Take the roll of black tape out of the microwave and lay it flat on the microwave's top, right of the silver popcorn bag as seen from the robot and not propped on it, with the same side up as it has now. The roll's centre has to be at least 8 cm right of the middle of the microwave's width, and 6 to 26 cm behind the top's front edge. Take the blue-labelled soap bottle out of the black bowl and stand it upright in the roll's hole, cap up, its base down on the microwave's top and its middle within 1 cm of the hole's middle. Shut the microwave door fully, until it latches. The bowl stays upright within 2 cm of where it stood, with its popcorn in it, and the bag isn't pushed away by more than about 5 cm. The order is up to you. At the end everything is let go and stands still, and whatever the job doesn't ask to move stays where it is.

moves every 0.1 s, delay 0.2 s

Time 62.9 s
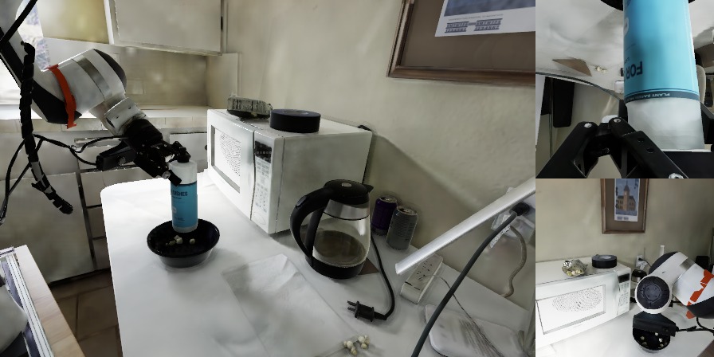C521 R457561400577557473533500594061e391438333

R517431518501493500490
R519422520501491500490
R519419520501491500490
R518420519501490500490
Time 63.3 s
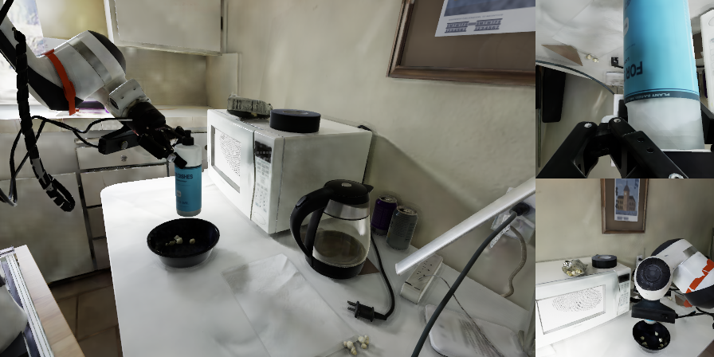C521 R461546405579557478526501596061e386438325

R517422519501490500490
R517424520500490500490
R517425521500491500490
R521428524500491501490
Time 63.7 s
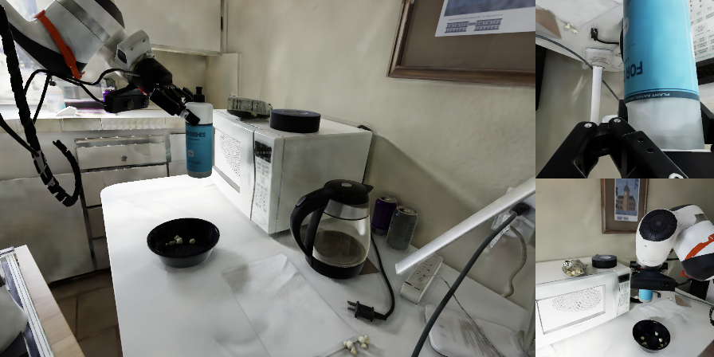C521 R467522411581557487516500599061e379439314

R524431528500490501490
R532437533500490501490
R538443537500490501490
R541456538500492501490
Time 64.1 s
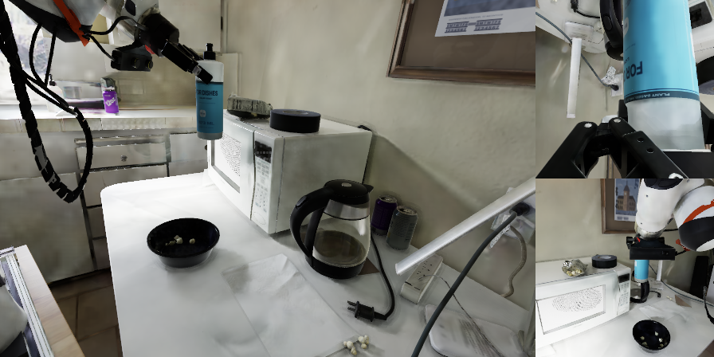C521 R472500417583556496505500600061e378440310

R543469538499493502490
R544479539499494501490
R536489532498496501490
R538492533499497501490
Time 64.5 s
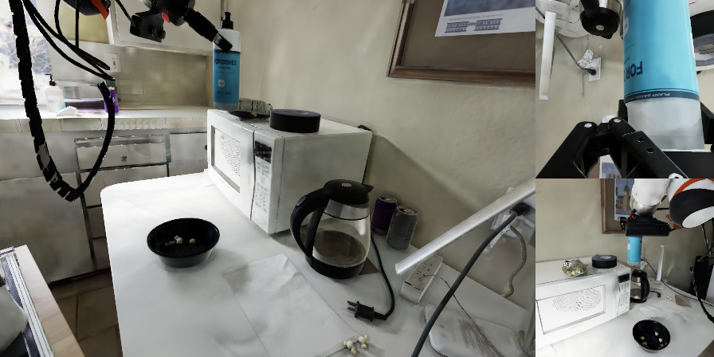C521 R481486426582557504496499600061e381439312

R540493535499496500490
R545492538499496500490
R540494531499497499490
R542497532499497499490
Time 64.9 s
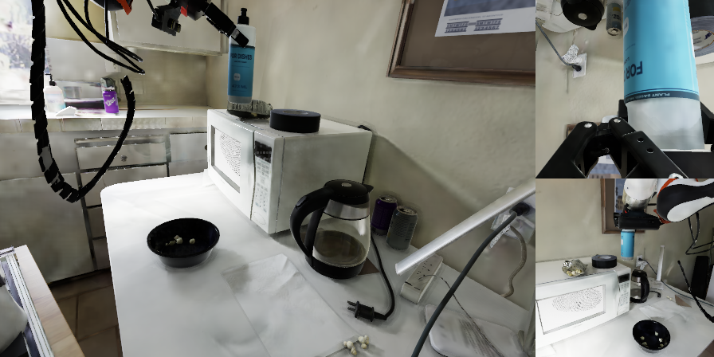C521 R489483433581558508491498600061e387438319

R544499534499496499490
R548500537499496499490
R542501532499497499490
R543502533499497499490
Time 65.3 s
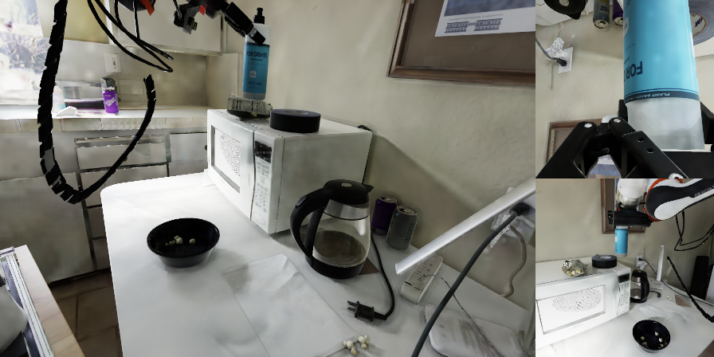C521 R498481440580558512486498599061e393437325

R545503535499497498490
R548502538499496498490
R542503532499497498490
R544504533499497499490
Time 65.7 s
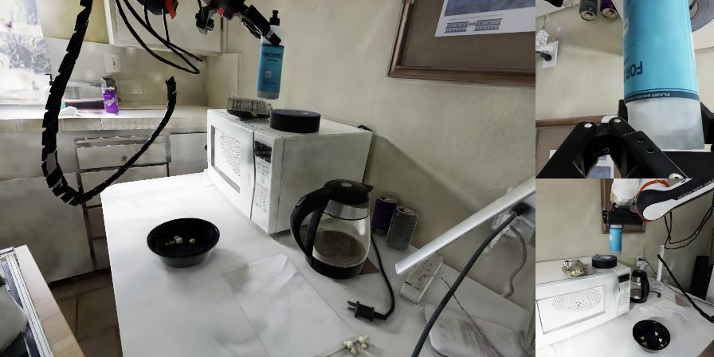C521 R508481448580558516482498598061e399438332

R543505533499497499490
R542505533499497499490
R539506531
R531507526
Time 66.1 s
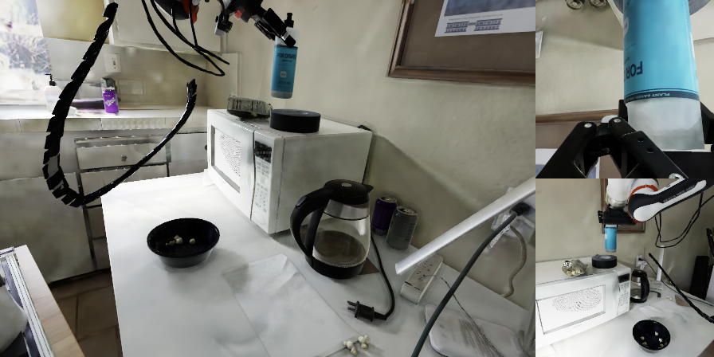C521 R517480455580557519478498598061e406440339

R525512521499499500490
R519516518
R517518514
R516518512
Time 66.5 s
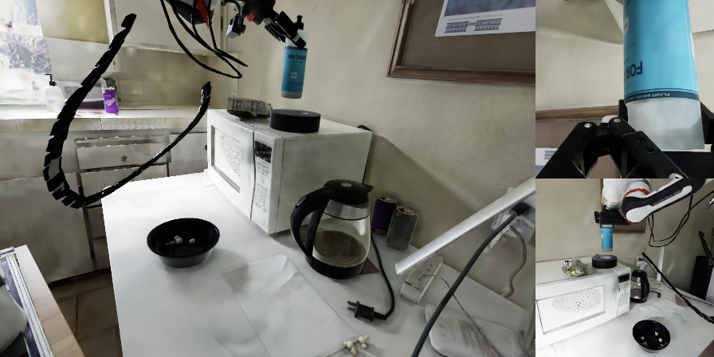C521 R522481459580557520477498597061e411441344

R515517511
R515516511
R515515510500500499490
R515515510
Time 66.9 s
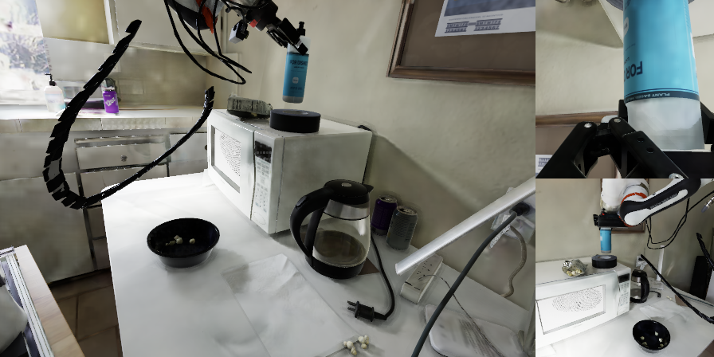C521 R524484461579558520476499597061e412442346

R514513509
R513510507
R511508507
R511507507
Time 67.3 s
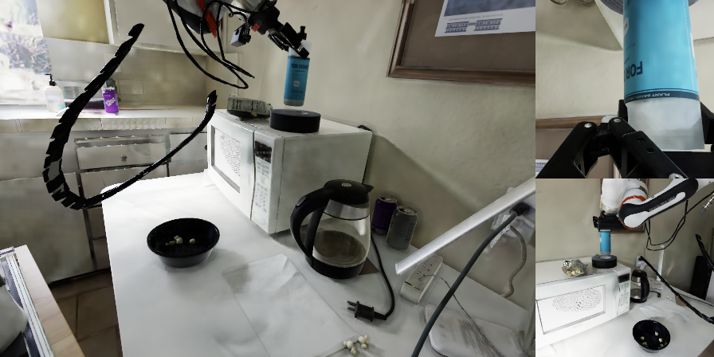C521 R525486462578558521475498597061e413443346

R511507507
R511508506
R509507506
R507506505
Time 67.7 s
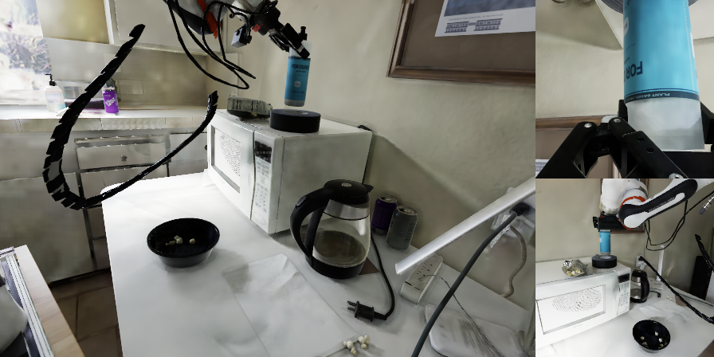C521 R526487462579558521475499597061e414443347

R503502504
R500499502
R498498500
R497498499
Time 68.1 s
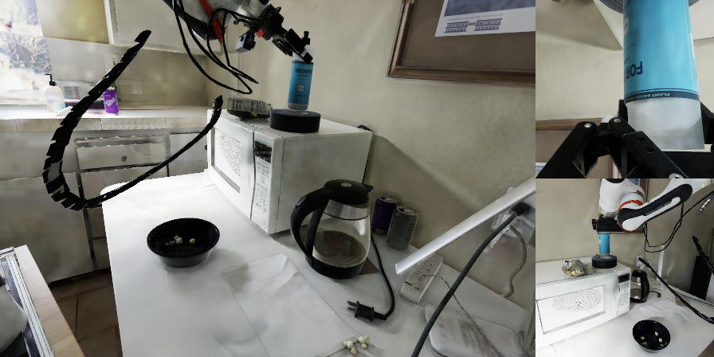C521 R528489464579557520476499597061e416444349

R497499498
R498500497
R498500497
R499500497
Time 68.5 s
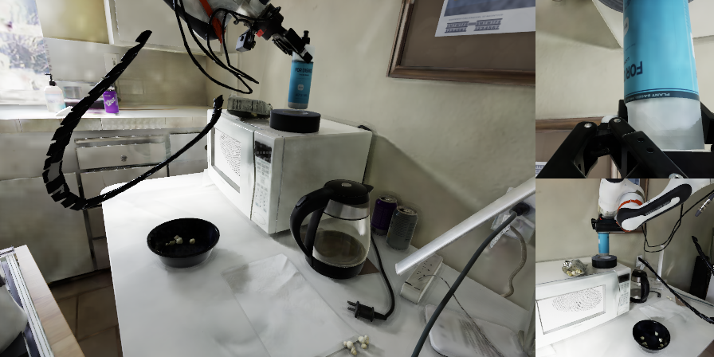C521 R528488464579557521476498597061e416444349

R498500497
R498500497
R498500497
R498500497
R498500497
R498500497
R498501498
R499501498
R499501499
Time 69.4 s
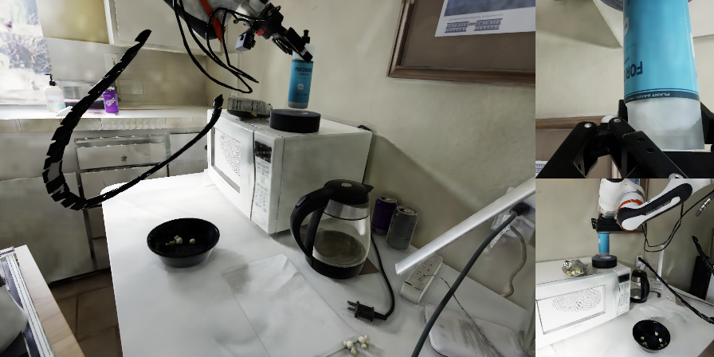C521 R528488464580557521476498597061e416444349

hold
hold
hold
R500503500
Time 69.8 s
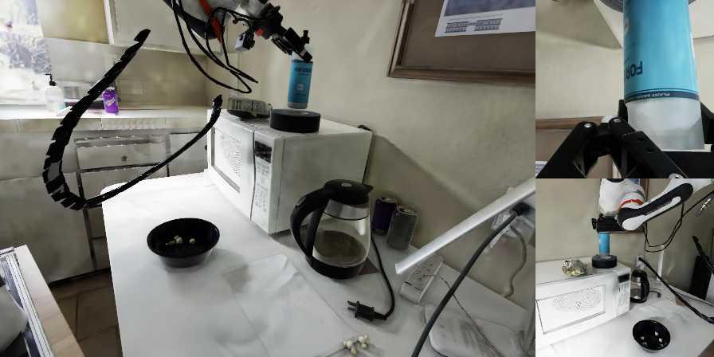C521 R527488463580557521476499597061e416444349

R499506499
R499507499
R499508500
R500508500
R500507501
R501508501
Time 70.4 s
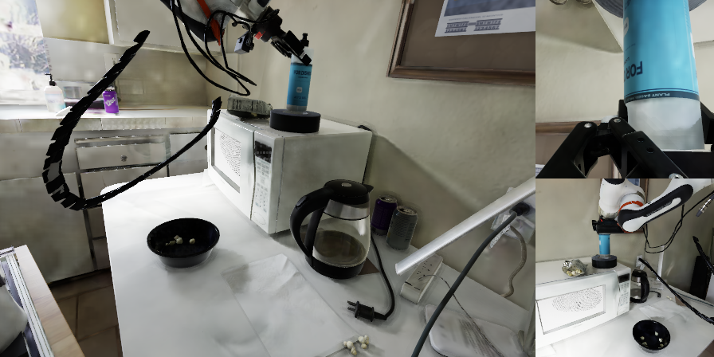C521 R527491463579558520476499597061e416444349

R501509502
R501508503
R501508504
R501509505
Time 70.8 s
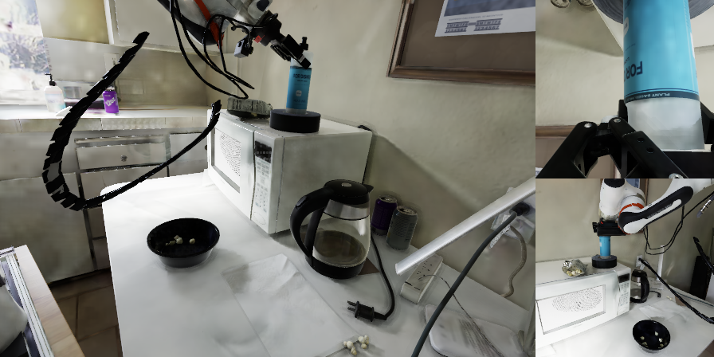C521 R527493462580558519477500597061e416444349

R501508505
R502509505
R502510505
R503510505
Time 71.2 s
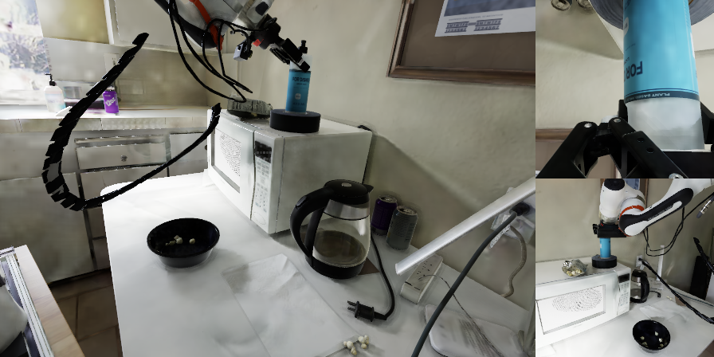C521 R527495462580557519477500597061e416444349

R503512505
R503513505
R503513505
R503514505
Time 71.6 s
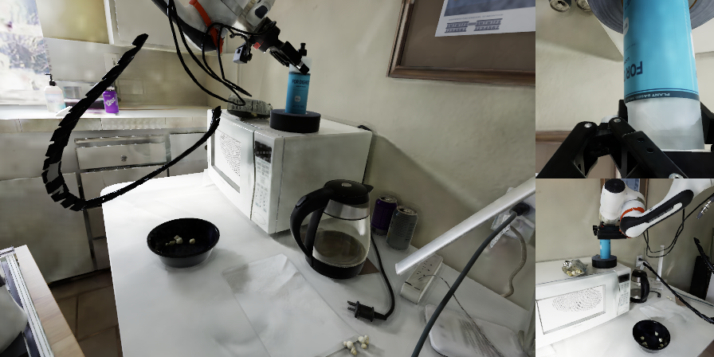C521 R526497462580557519477499597061e416444349

R504515505
R504514506
R504515506
R504516506
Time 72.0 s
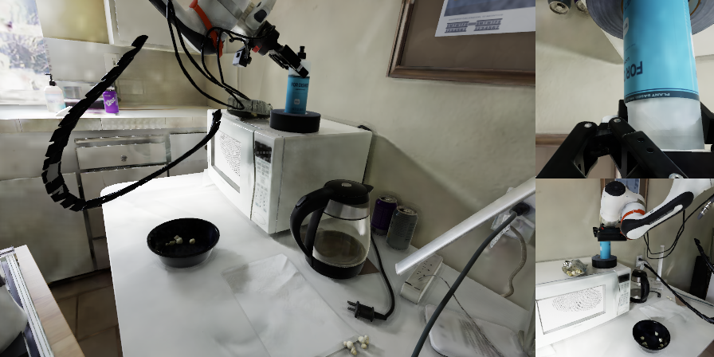C521 R526499462580557519477499597061e416444349

R504515505
R504513505
R504510505
R504507506
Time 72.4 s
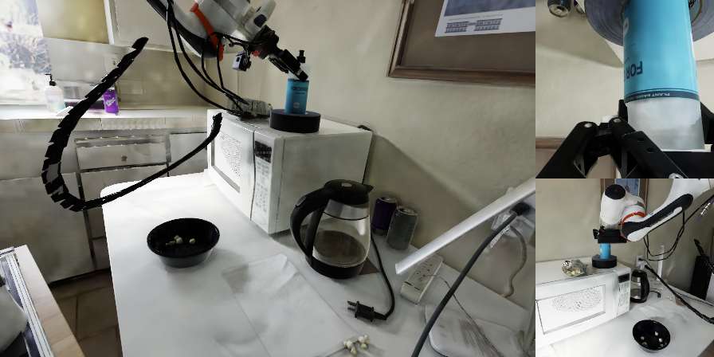C521 R526501462580557519477499597061e416444349

R504506506
R504506506
R504505506
R504503505
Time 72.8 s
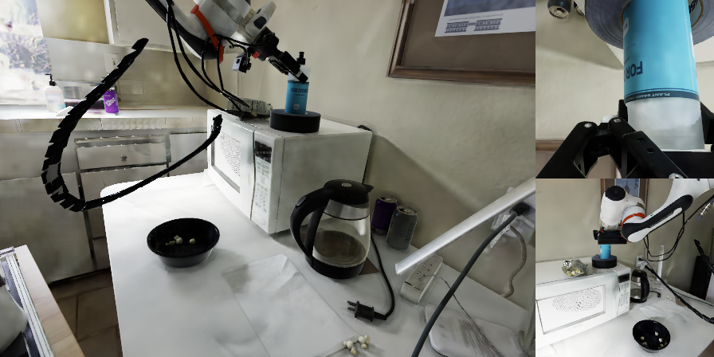C521 R526502462580557519477499597061e416445349

R503500505
R502500504
R502500504
R501500503
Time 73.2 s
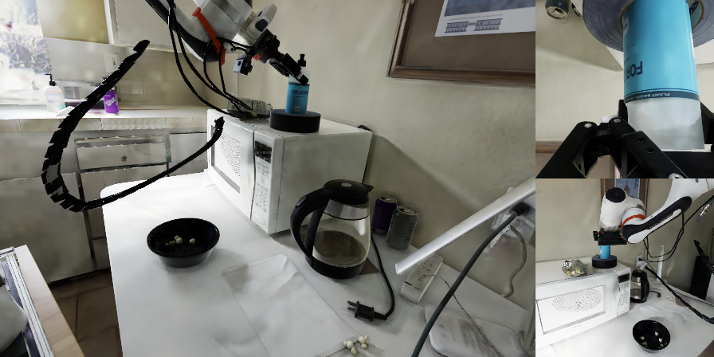C521 R527503462580557520476499597061e417445350

R501500502
hold
hold
hold
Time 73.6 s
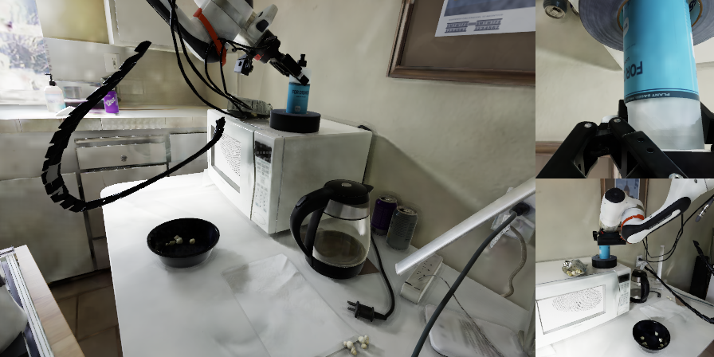C521 R527503463580557520476499597061e417445350

hold
hold
R499500500500500500528
R499500500500500500528
R499500500500500500528
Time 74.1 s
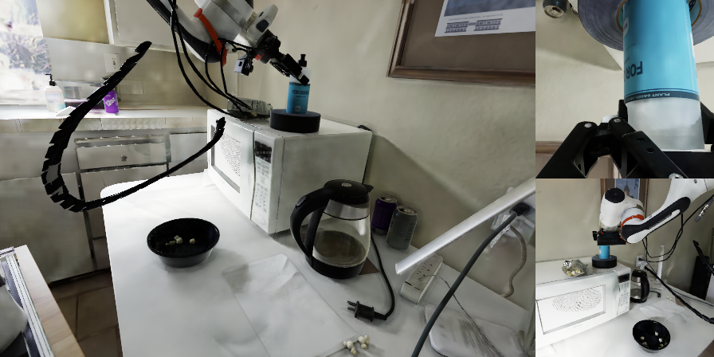C521 R527503463580557520476499597061e417445350

R499500500500500500520
R499499500499500500511
hold
hold
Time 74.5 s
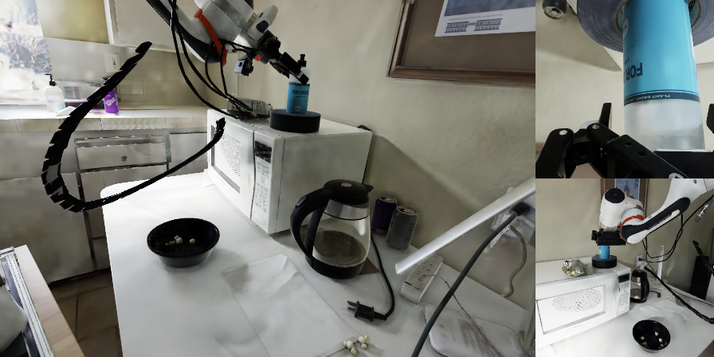C521 R527504463579557520476498597089e417445351

R500499499
R501499498
R501499498
R501499498
R501499498
R500500498
R489492495
R478484492
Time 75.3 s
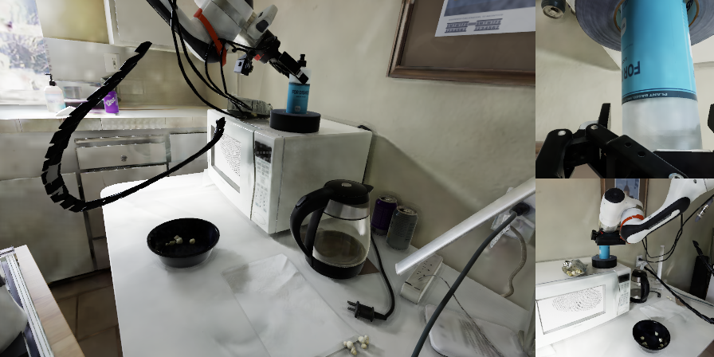C521 R527503464580557521476499597088e417445350

R462473488
R449465483
R439462478
R435462473
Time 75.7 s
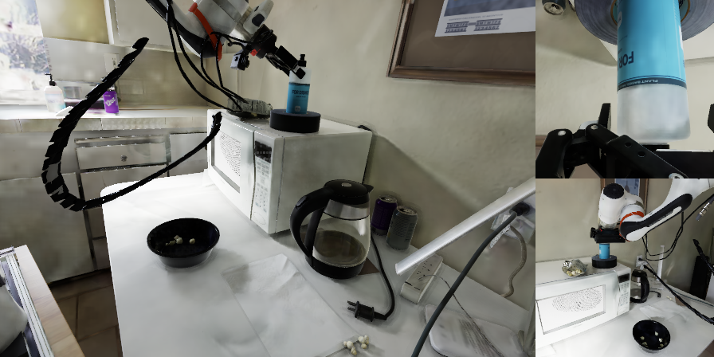C521 R522497464580556521476499597088e414443348

R451476475
R469489478
R485502482
R494508487
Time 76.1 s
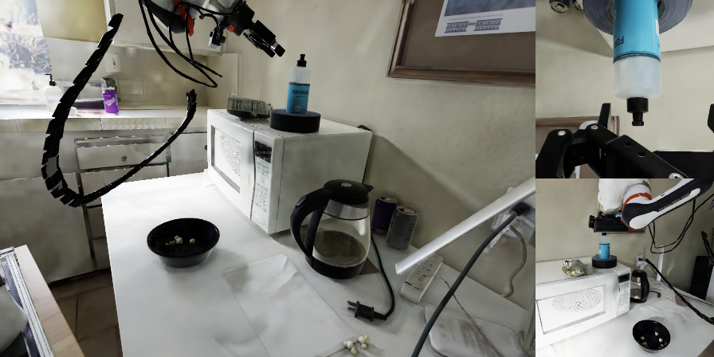C521 R507485461580556521476499597088e406440341

R496509490
R497507491
R497503492
R497500494
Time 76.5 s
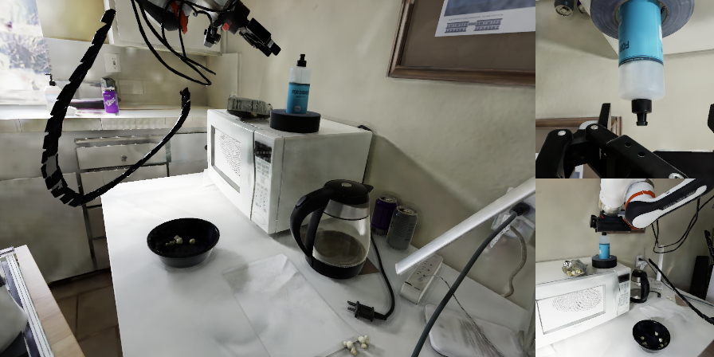C521 R506487459580557520476500597088e404439339

R498498496
R499498498
hold
hold
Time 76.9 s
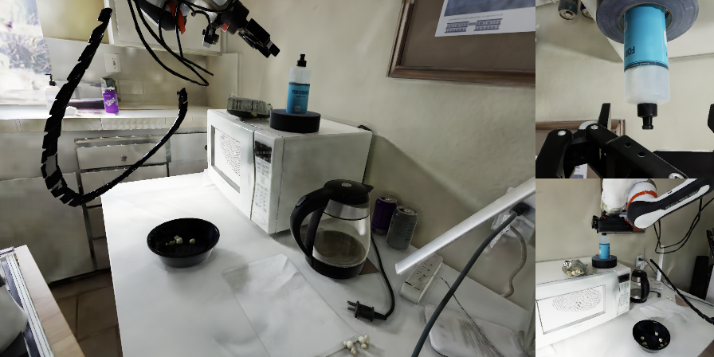C521 R505487457580557519477500597088e403439338

R501501503
R501501503
R501501503
R501501503
R501501503
R501501503
R501501502
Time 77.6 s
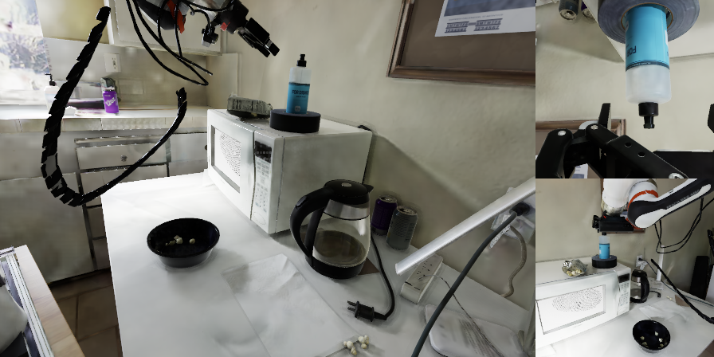C521 R505487457580557520476500597088e403439337

R501501502
R501501502
hold
hold
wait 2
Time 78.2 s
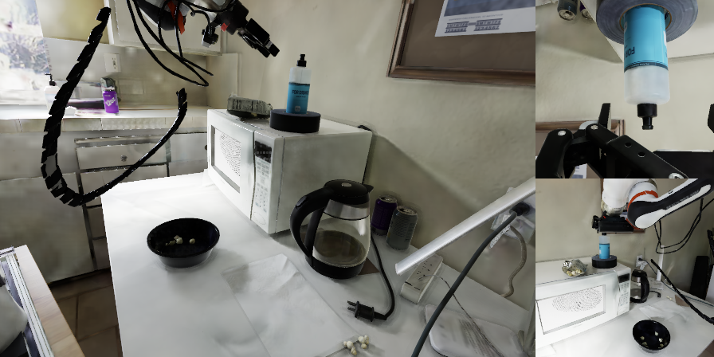C521 R505488457579557520476499597088e403439337

R501498501
R501498501
R501498501
R501498501
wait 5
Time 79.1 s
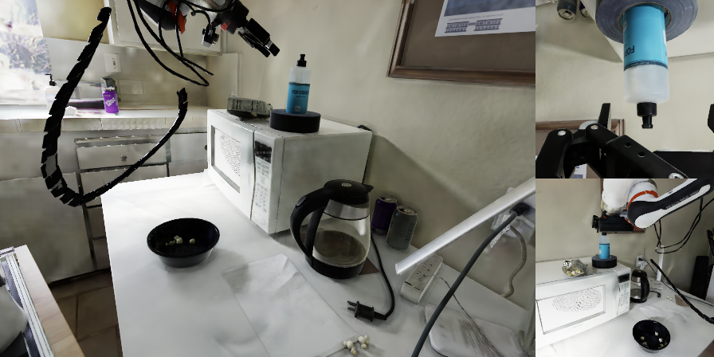C521 R505487457579557520476499597088e403439338

hold
hold
hold
hold
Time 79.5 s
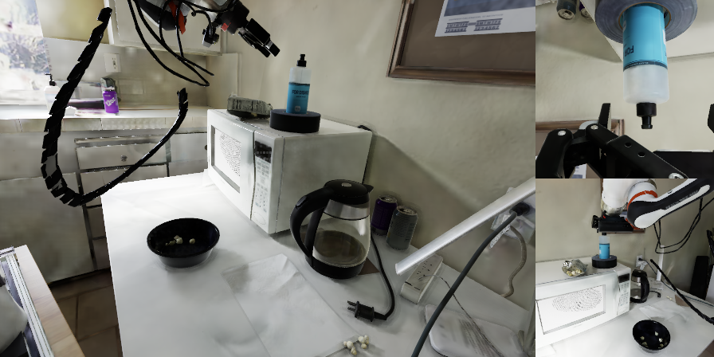C521 R505487458579557520476499597088e403439338

done
